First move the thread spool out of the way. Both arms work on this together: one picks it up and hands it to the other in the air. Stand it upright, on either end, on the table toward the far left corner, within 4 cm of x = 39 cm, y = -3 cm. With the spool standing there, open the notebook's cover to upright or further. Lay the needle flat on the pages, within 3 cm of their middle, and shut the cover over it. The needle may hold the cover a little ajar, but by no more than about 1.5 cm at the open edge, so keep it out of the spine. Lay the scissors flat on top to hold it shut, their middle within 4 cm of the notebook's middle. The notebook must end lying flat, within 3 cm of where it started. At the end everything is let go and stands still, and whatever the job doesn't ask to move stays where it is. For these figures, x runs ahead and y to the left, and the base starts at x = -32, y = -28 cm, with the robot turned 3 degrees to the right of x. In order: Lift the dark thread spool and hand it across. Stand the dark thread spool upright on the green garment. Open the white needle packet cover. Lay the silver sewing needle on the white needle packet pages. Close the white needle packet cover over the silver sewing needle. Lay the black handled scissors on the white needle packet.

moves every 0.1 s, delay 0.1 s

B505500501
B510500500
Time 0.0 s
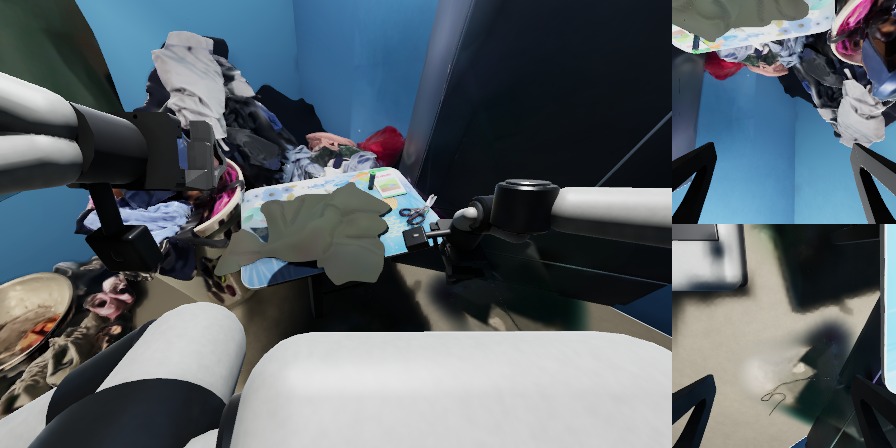C547 R561614324502600503498497600090e615527269 L453544316503563578400502502089e413564232

B515500500
B518500500
B519500500
B519500500
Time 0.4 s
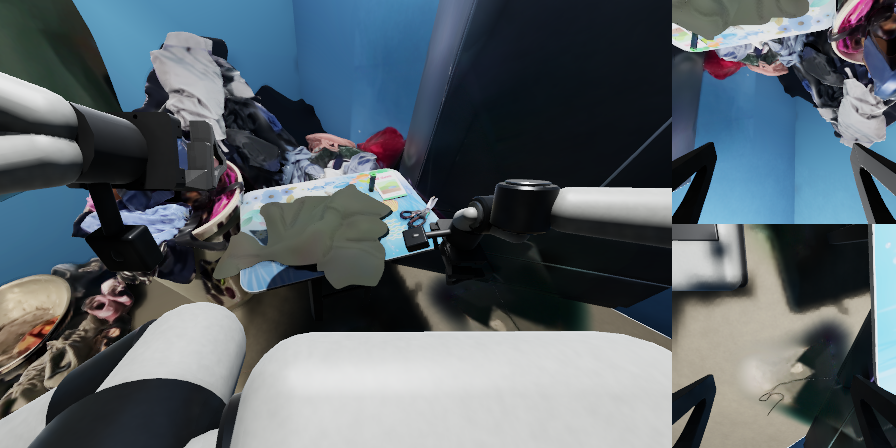C547 R562612325502600503498497600090e616525270 L454542317502563578400502502089e415562232

B519500501
B519500500
B519500500
B519500500
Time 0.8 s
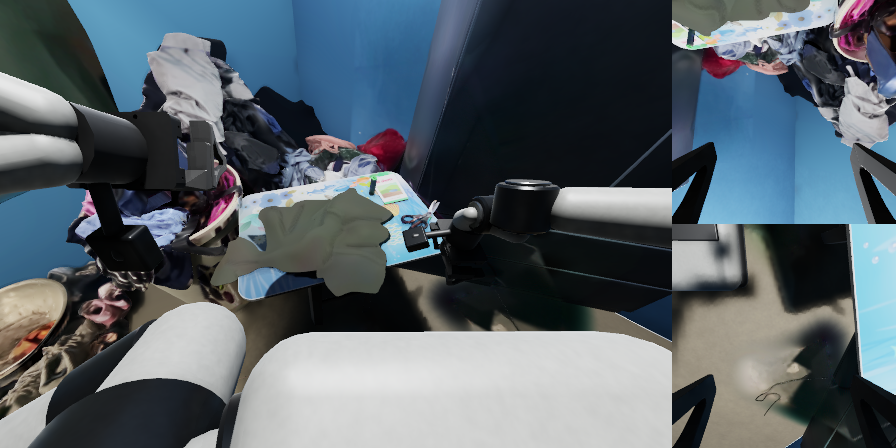C547 R558613322502600503499497600090e611526267 L449543315503563578400502503089e410563231

B519501500
B519501500
B520501500
B520501500
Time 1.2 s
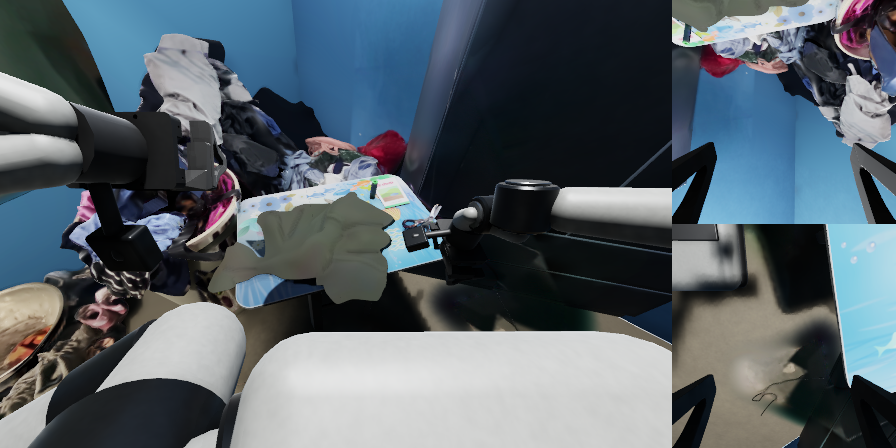C547 R562615324502600503498497600090e616528269 L454545316503563578400502502089e414565232

B520501501
B519501500
B519501500
B519501500
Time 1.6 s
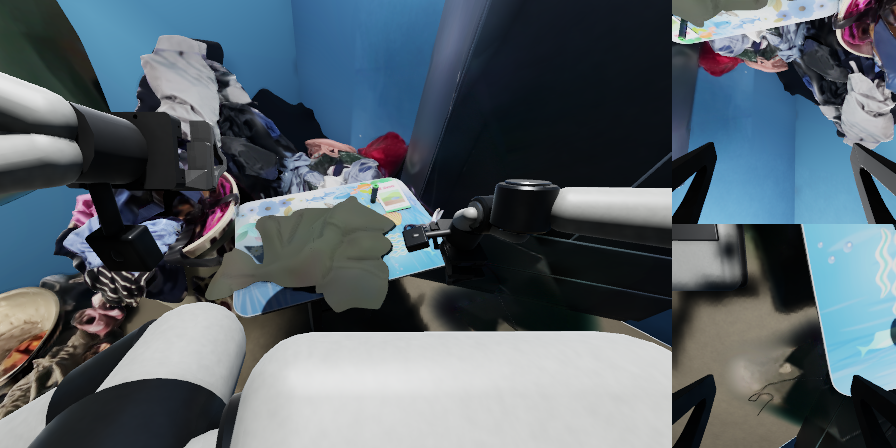C546 R561612325502600503499497600090e615525269 L453542317503563578400502502089e413562233

B519501500
B519501500
B519501500
B519501500
